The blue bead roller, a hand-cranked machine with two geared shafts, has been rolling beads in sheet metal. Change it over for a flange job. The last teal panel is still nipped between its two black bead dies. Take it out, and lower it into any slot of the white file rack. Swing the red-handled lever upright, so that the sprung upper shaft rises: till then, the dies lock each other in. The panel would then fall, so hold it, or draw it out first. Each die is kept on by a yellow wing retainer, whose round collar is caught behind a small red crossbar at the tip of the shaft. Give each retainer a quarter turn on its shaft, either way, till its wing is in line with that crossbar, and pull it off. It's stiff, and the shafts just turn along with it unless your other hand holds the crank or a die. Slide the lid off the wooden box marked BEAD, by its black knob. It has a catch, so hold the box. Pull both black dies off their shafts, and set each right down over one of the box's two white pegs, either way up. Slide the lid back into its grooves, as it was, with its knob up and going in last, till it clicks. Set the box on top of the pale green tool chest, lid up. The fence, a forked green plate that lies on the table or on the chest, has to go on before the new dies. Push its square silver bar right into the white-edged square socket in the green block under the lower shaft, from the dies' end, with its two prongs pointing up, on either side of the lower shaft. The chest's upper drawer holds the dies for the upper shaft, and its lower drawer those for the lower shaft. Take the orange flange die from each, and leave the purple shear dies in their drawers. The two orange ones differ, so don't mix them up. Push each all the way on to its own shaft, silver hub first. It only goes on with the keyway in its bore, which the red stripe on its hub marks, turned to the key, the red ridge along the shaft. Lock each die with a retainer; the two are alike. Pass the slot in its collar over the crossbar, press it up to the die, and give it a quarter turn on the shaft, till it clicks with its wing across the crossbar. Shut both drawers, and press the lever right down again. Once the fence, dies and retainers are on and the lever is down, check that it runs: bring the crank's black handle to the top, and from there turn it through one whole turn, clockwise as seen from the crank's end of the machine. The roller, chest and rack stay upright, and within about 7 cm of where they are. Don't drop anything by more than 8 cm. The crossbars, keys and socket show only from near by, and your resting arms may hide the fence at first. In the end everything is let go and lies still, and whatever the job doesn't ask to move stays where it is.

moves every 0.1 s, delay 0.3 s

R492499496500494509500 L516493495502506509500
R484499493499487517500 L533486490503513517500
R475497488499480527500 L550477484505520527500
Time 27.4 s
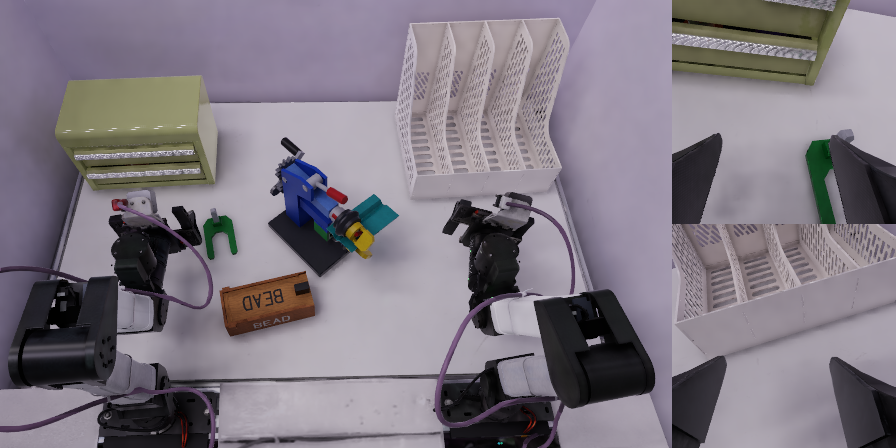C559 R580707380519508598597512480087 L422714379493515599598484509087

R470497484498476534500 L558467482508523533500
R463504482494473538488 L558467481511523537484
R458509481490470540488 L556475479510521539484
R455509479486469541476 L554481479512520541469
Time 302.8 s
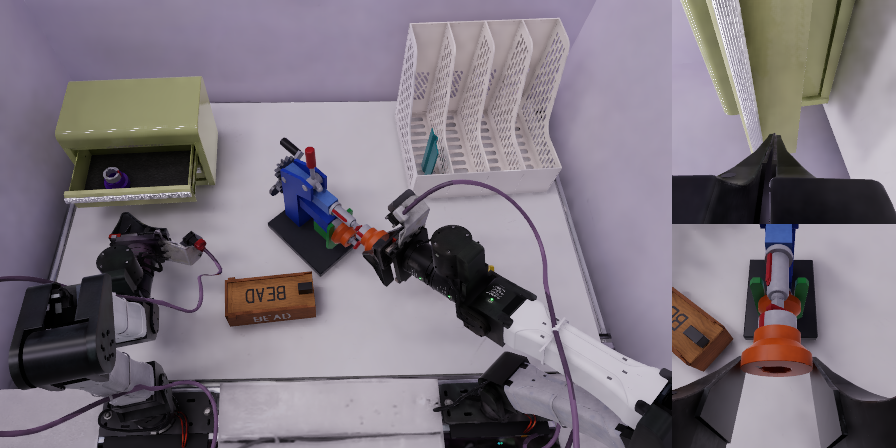C559 R523694352435533568572499569053 L405709375490516598503599484000

R499500501
R498500501
hold
R499500501
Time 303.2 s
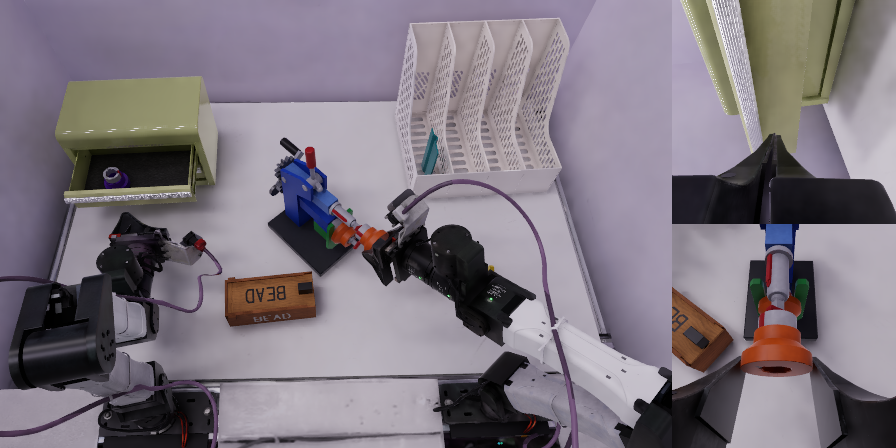C559 R523694352435533568572499570053 L405709375490516598503599484000

R499500501
hold
R499500501
R499499501
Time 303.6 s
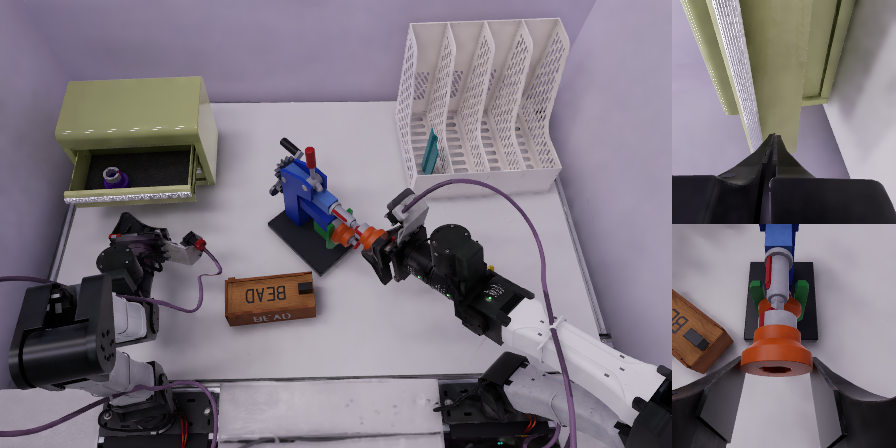C559 R523694352435533568572499569053 L405709375490516598503599484000

R498499501
R498499501
R498499501
R498500501
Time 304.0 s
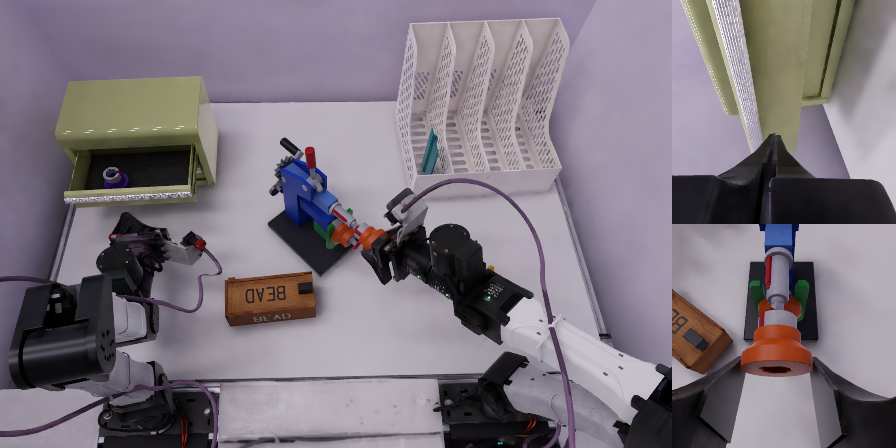C559 R523694352435533568572499569053 L405709375490516598503599484000

R498500502
R497500502
R497500503
R497500504
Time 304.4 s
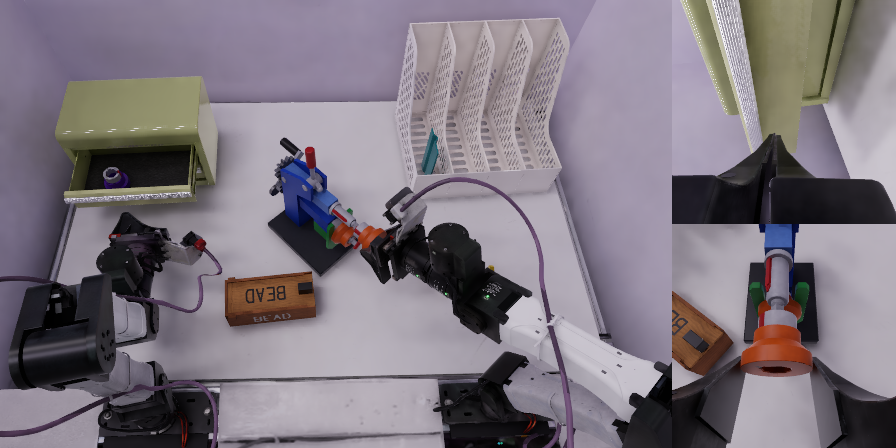C559 R522694353435533568572499569053 L405709375490516598503599484000

R496500504
R495501505
R494501506
R495501505
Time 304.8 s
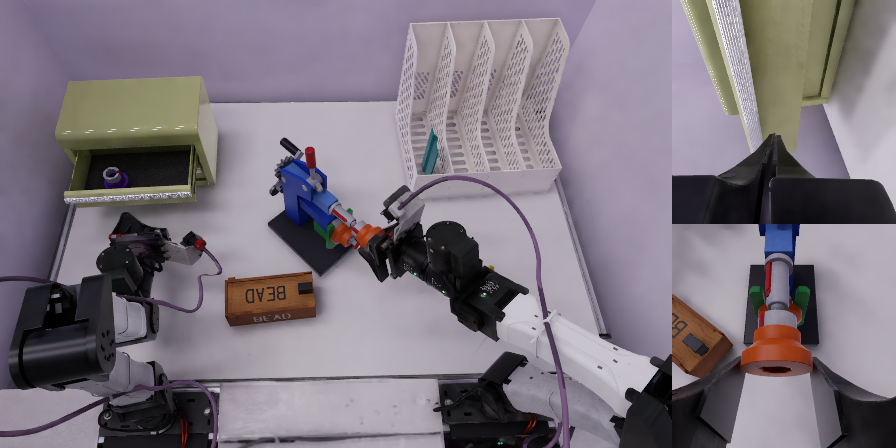C559 R521694354434533568572500570053 L405709375490516598503599484000

R496501505
R496501504
R497501503
R499501501
